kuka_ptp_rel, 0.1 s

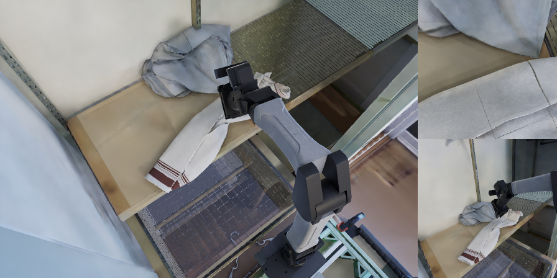R joints -13 102 87 -36 0 4, 436 -101 142, 62 -14 -77, -28 -96 -4, 23. Camera 76 256 920, 37 -28 -89, -60 -80 0

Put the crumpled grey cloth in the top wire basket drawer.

PTP_REL {A1 3.33, A2 -1.66, A3 -2.44, A4 0.33, A5 0.20, A6 -0.35}
GRIP(19.6)
